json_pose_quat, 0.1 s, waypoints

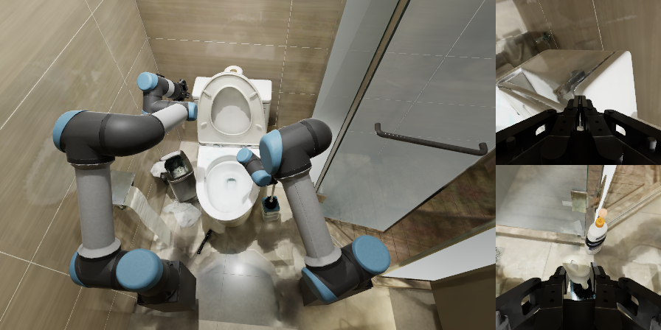R 501 -147 441, 2 -56 -83, -100 -3 -1, 25. L 831 277 748, 55 -37 -75, 63 -40 66, 2. Camera -186 43 1641, 55 -4 -84, -6 -100 0
{"right": {"position": [0.501, -0.147, 0.441], "rotation": [0.202, 0.685, -0.667, 0.212], "gripper": 0.025}, "left": {"position": [0.831, 0.277, 0.748], "rotation": [0.316, 0.821, 0.446, 0.162], "gripper": 0.002}}

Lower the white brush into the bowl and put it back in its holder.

{"right": {"position": [0.501, -0.148, 0.421], "rotation": [0.202, 0.684, -0.668, 0.212], "gripper": 0.000}, "left": {"position": [0.832, 0.277, 0.733], "rotation": [0.315, 0.823, 0.444, 0.165]}}
